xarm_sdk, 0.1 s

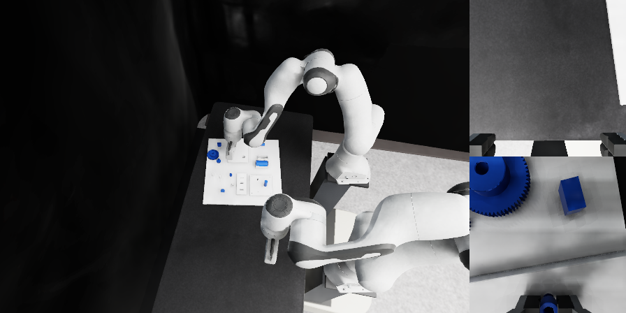R 560 -256 33, 0 0 -100, -1 -100 0, 11. L 324 256 301, -4 0 -100, 0 -100 0, 78. Camera 400 562 1298, 10 -52 -85, -98 -18 0
right.set_servo_cartesian([560.0, -255.5, 33.1, 179.9, 0.0, -0.5])
right.set_gripper_position(122)
left.set_servo_cartesian([324.0, 255.8, 300.7, -180.0, 2.3, 0.1])
left.set_gripper_position(850)

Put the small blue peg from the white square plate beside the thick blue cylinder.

right.set_servo_cartesian([560.7, -255.3, 56.3, 180.1, -0.1, -0.6])
right.set_gripper_position(0)
